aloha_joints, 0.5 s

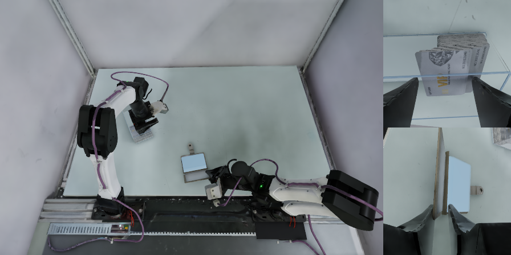R joints 62 63 7 28 -14 -58, 131 -42 51, 20 87 -46, 69 21 69, 16. L joints -10 115 86 -60 4 55, 358 261 44, 1 -8 -100, -90 -43 3, 67. Camera -173 0 944, 51 3 -86, 1 -100 -2
[-0.175, 2.012, 1.503, -1.047, 0.074, 0.954, 0.80, 1.079, 1.092, 0.119, 0.482, -0.240, -1.017, 0.19]

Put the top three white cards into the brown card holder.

[-0.177, 2.028, 1.507, -1.042, 0.074, 0.946, 0.58, 1.079, 1.092, 0.119, 0.482, -0.240, -1.017, 0.18]
